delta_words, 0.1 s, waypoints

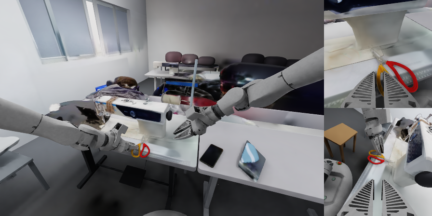R 77 442 540, -64 73 25, -5 -36 93, 22. L -162 562 589, 39 71 59, 83 0 -55, 20. Base. Camera 581, 0 46 89, 100 0 0

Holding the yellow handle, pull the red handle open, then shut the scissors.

R left 115 up 34 away 28 tipaway 1 cw 9 tipleft 15 close 1 L left 1 ccw 1 open 1 B500500500
